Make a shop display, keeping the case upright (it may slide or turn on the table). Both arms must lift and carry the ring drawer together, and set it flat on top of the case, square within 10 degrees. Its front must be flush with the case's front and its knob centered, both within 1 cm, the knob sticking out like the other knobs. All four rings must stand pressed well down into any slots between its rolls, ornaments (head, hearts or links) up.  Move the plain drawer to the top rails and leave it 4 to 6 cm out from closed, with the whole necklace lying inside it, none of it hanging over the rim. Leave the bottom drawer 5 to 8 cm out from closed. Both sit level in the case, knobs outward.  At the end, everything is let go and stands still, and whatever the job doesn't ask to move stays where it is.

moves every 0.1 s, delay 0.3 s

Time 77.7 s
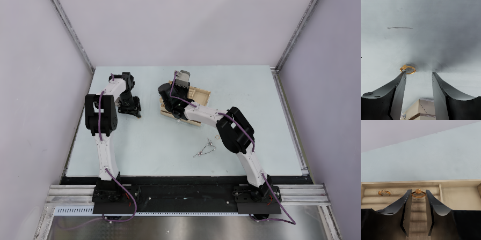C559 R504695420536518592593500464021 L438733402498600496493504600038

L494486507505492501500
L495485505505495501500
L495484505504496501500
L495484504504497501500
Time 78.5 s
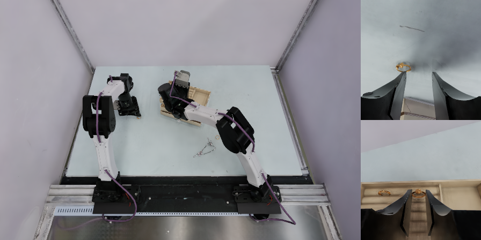C559 R504695420536518592593500464021 L437732404498600500472500596038

L498504498
L499504498
L499504498
L499504498
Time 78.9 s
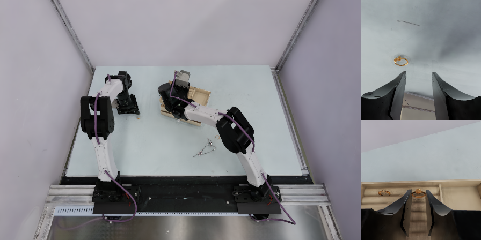C559 R504695420536518592593500464021 L436729404498600503471497596038

L499503498
L500503499
L500502499
L500502500
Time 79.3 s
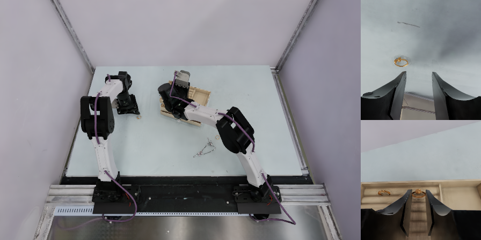C559 R504695420536518592593500464021 L436729404498600502471497596038

L500502500
L500507497498500500500
L499511495
L499511495
L499509497
L500504502
L500502503
L500503502
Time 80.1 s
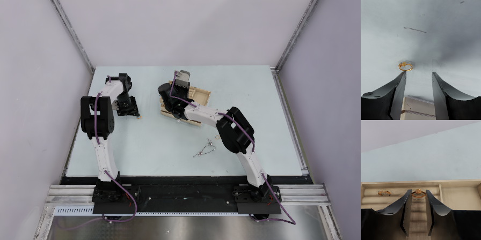C559 R504695420536518592593500464021 L436731402497600500471499596038

L500503502
L500503501
L500503500
L500502500
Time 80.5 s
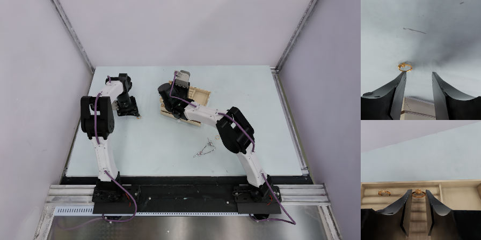C559 R504695420536518592593500464021 L436731403497600501471498596038

L500502499
hold
hold
hold
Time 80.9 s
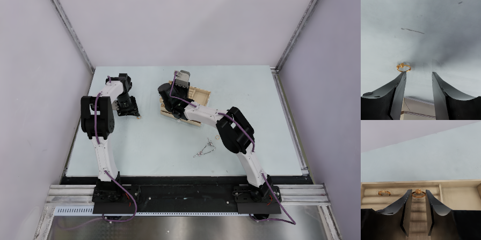C559 R504695420536518592593500464021 L436732403497600501471498596038

hold
R500504499498500501490 L499489494497512501500
R499509498497499502490 L499479488496523503500
R499511497496499502490 L499474491497537505500
R498514497496498503490 L500472496499545506500
R497515498495498504490 L502476499501551506500
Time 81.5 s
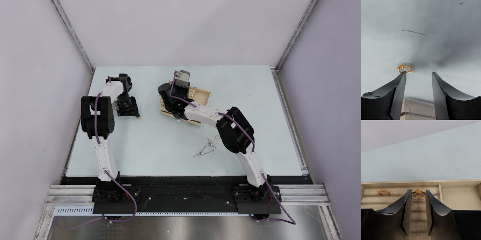C559 R504695419536519591593499463021 L436732402497600500475499597038

R495515499495497505490 L502482500501553507500
R495515500495497505490 L505489498502556507500
R495516500495497505490 L507491499502557507500
R496517500495497505490 L508492502504557507500
